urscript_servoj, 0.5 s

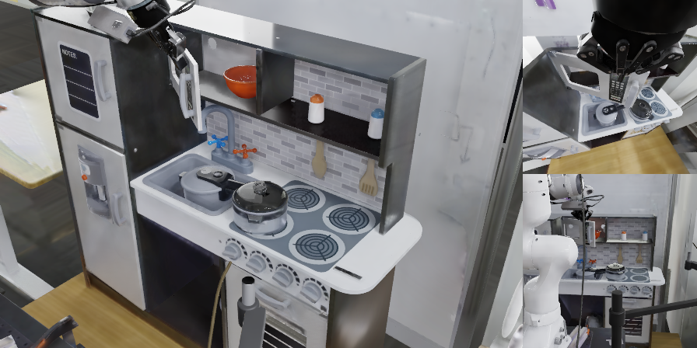R joints 4 -6 -7 -127 -12 145 18, 610 -53 342, 43 -11 -89, -24 -97 1, 0. Camera -218 -887 778, 68 52 -52, 60 -80 0
servoj([0.0624, -0.1132, -0.1247, -2.2179, -0.2056, 2.5341, 0.3213])
rq_move(254)

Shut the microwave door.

servoj([0.0327, 0.1021, -0.1498, -1.9743, -0.0643, 2.5357, 0.1235])
